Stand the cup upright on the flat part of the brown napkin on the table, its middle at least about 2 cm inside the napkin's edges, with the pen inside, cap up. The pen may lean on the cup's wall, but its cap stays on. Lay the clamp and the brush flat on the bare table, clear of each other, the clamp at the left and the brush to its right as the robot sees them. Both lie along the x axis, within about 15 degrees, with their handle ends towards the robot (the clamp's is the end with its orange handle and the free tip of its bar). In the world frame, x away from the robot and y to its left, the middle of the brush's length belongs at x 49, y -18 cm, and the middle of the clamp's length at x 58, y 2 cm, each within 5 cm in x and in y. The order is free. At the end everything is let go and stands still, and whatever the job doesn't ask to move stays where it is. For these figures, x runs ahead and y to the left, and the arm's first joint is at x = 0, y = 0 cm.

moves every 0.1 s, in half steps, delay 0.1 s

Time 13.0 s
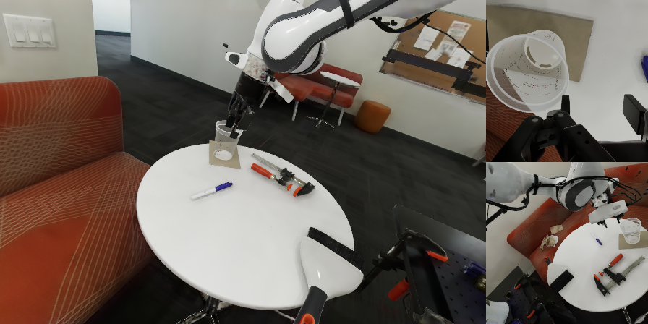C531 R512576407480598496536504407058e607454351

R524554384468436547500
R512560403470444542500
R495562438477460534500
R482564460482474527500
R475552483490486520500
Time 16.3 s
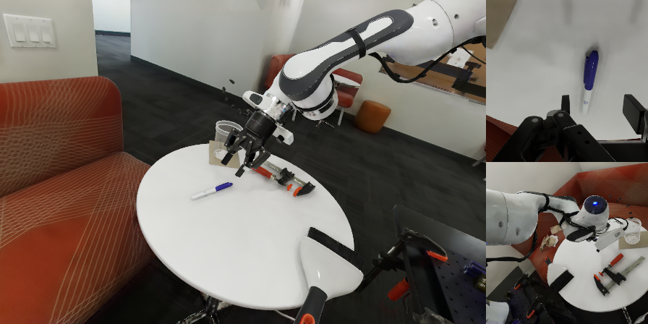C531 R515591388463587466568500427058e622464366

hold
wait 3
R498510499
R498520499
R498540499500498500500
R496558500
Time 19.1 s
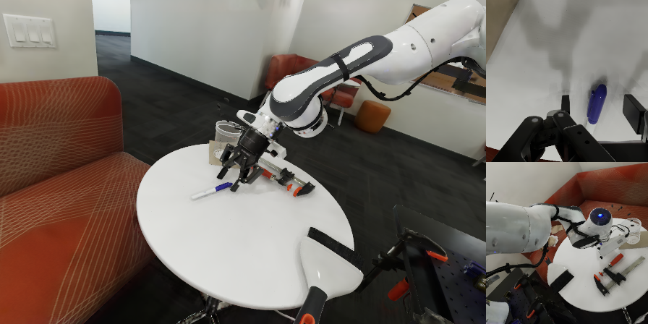C531 R515604388463587466569501427058e618473367

R507498499
R507498499
R507498499
R505498498
R505498498
R504498495
R504496495
R502496496
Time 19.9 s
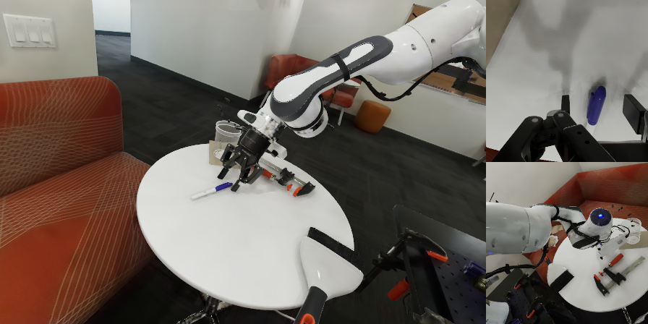C531 R515604388464587466569500427058e619473367

R501496498
R502496501
R502496501
hold
hold
hold
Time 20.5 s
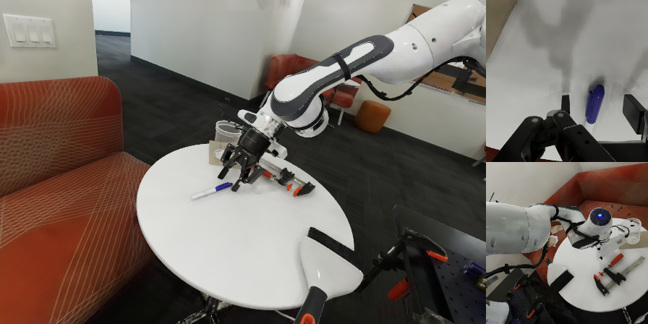C531 R515604387464587466569500427058e619473367

hold
hold
hold
R500502500498500499460
R500500500498500499460
R500502500498500499460
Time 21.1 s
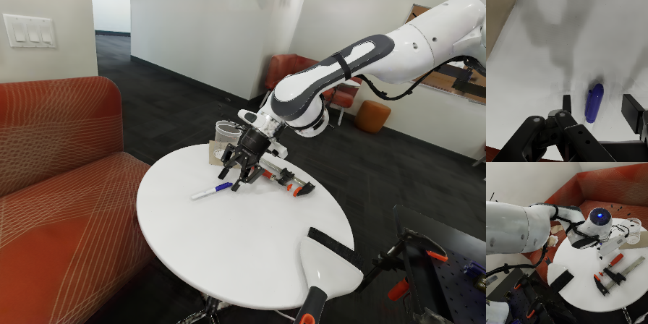C531 R515604387464587466569500427051e619473367

R500502500498500499460
R500502500498500499462
R500500500498500499472
R499500502500500500481
R497500501500500500485
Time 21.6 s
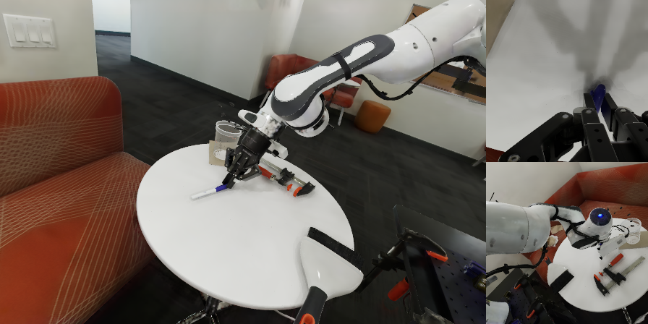C531 R516604387464587465569500428014e619472367

R497494501500500500485
R497486501500500500485
R497464501
R497444501
R499418508504498495490
R502400512508496492490
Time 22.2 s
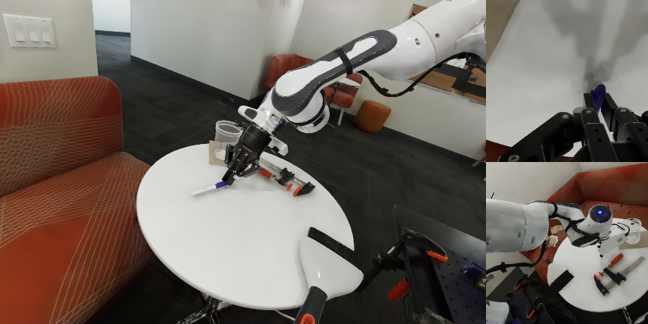C531 R515600388464587466569500428014e619470366

R503386529519490480490
R503380545532486470490
R500378569549480455490
R493376590561476447490
R485372604570474445490
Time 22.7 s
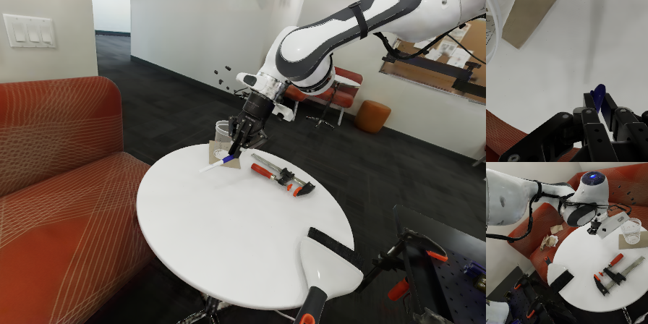C531 R516580396480595477575499433014e615457359

R478372612574472446490
R477376618577472450490
R476382622576472451490
R475398617574474457490
R473410612572474461490
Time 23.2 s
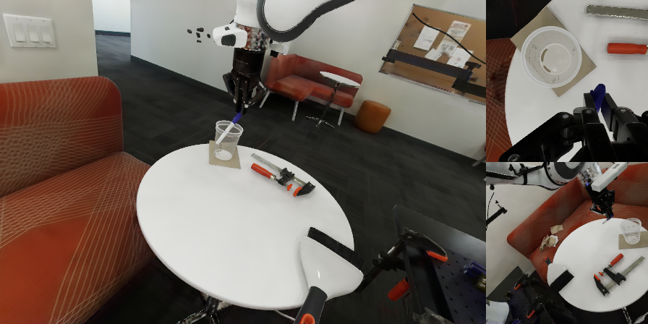C531 R514555417515596523585499448014e601450343

R473438593560478469490
R471466575549480477490
R473498549532486485490
R478518532521490491490
R480522518510494496490
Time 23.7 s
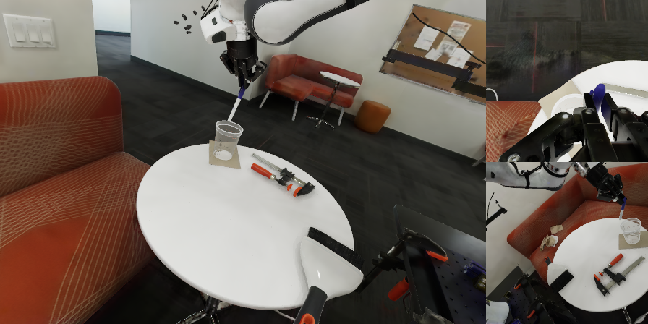C531 R513542431526579555591499458014e594452337

R478520511504496500490
R476516505
R475512503
R476514501
R478516500
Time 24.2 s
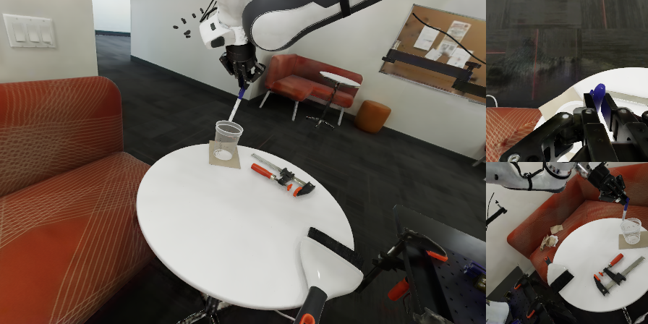C531 R513543433527577558591499458014e593454337

R481516499
R485512500
R488506502
R494500504
R498498504
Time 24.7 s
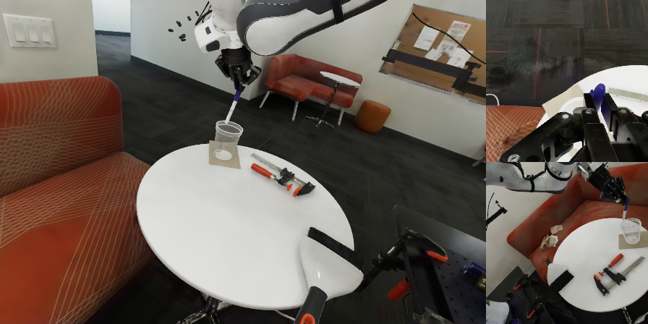C531 R511545432526577558591499459014e592456337

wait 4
R503500497
R503500497
R503500497
R503500497
R503500497
R503500497
R503500497
R503500497
R503500497
R502500496
R505502504
R507506509
R512518522
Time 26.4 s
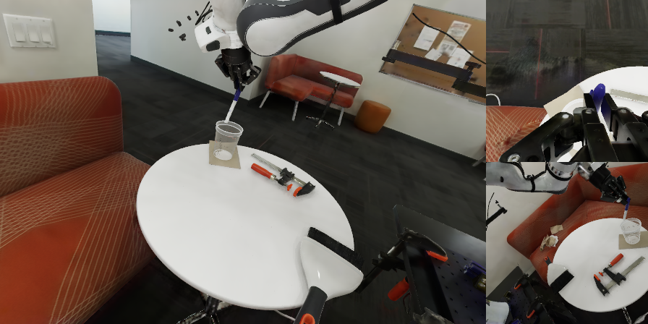C531 R511545433526577559592500460014e592457337

R516530535
R514550534
R510570532
R502590522
R495602513
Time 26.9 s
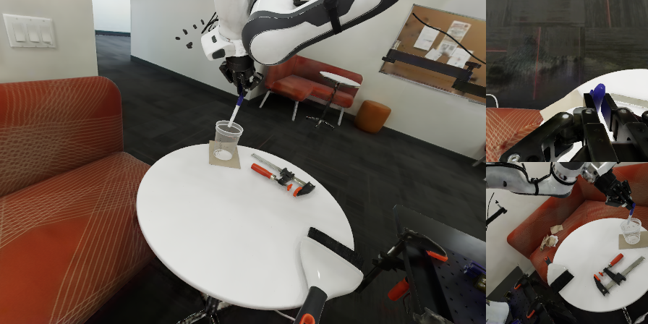C531 R514551438526578557592499460014e592459340

R489602506
R484598507506500500490
R482582508508502501490
R480568511510502502490
R479550513511502500490
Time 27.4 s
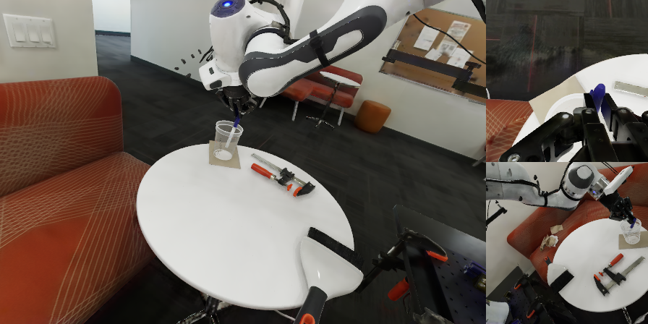C531 R515570436526579555592497461014e590467342

R479538513513502501490
R479526513513502501490
R481518514513502501490
R483510515511500500490
R483504515511500500490
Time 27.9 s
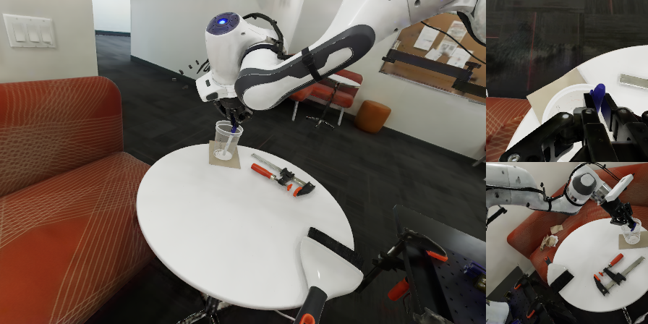C531 R515576436526579555592498461014e589472342

R485502515511500500490
R486502514511500500490
R486502514511500500490
R487504512509502499490
R491504507506502500490
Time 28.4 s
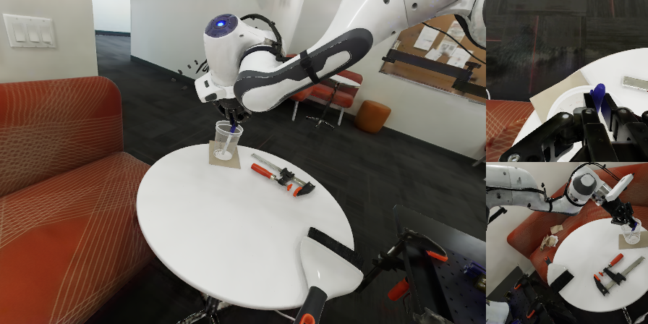C531 R514576437525578557592499461014e588473342

R496502505
R501498503
R504496502
R506496500
R507496499
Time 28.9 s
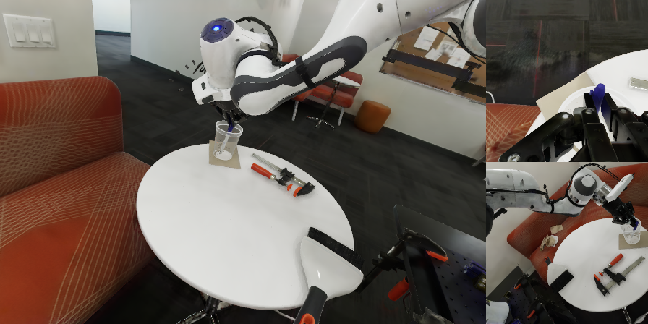C531 R512576438525576559592500461014e588476341

R505498498
R503500497
R503500497
R502500496
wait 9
R502498496498500499520
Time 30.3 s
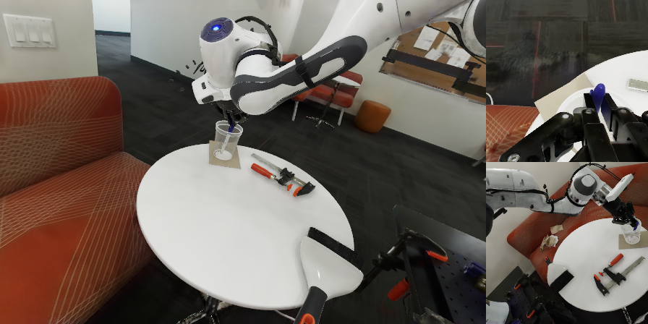C531 R513576438526576559592500460014e588476341

R503498497498500499520
R503498499498500499520
R503498499500500500513
R502490496
R499482493
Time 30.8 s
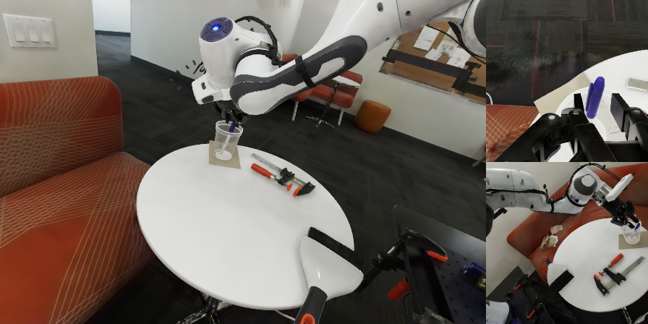C531 R513576438526576559592500460034e588475341

R497458486
R495440476497500501500
R512430461492502503500
R529430449485504505500
R570456440475506509500
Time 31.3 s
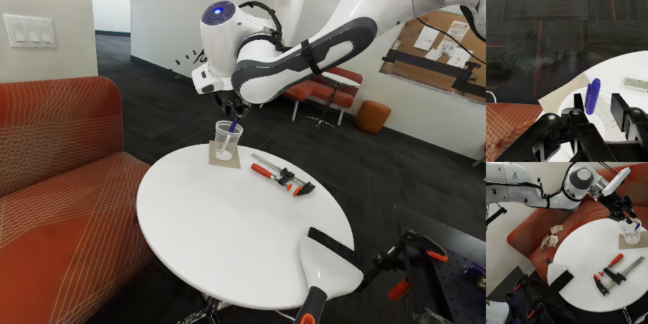C531 R512568435525578558591501459034e589469341

R605482435464510513500
R638514433455510520500
R659536434451512525500
R672546430449512529500
R673548426450514531500
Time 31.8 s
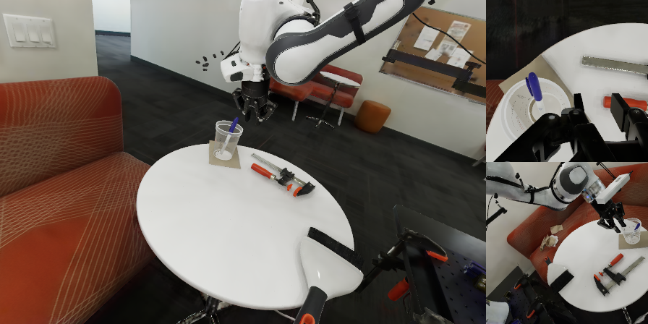C531 R530568425521591536587499452034e601450343

R662550426452514532500
R650550430456512534500
R619560441464510529500
R594570455472508525500
R555574471484504517500
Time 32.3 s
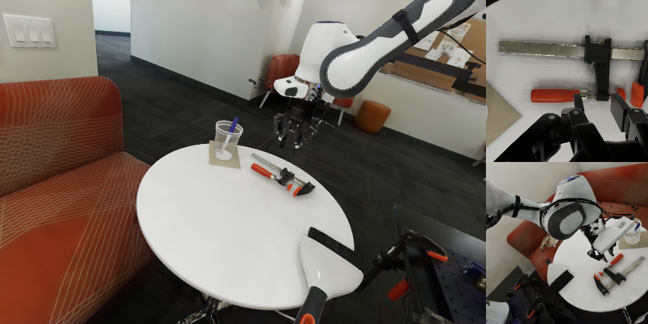C531 R562581412506600503582497443034e621439350

R524574484492502514500
R499562497498500510500
R485552505499500508500
R486536514501500507500
R485524520
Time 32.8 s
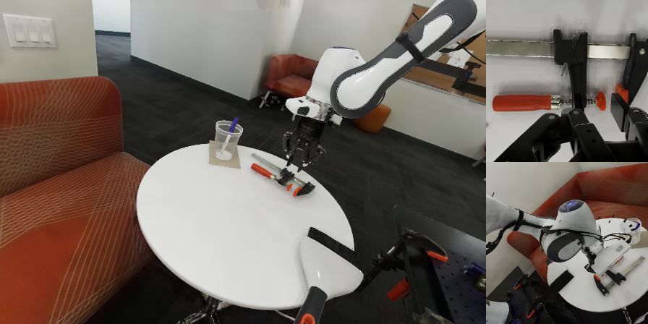C531 R566590408502600499582497442034e625441353

R488516523
R488512523
R490512524
R490512524
R491512522
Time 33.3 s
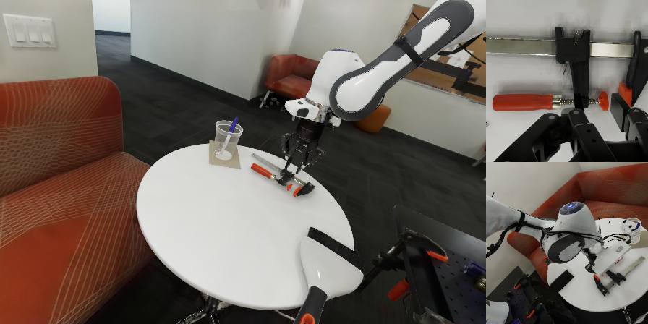C531 R565591408501600499582499442034e624442354

R495512517
R497508512
R498504506
hold
R498496499
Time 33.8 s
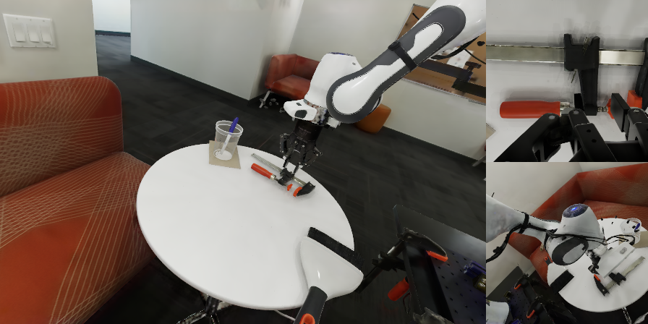C531 R565593411499600500581500442034e624444356

R499496497
R502496496
R503496497
R503496497
R503496497
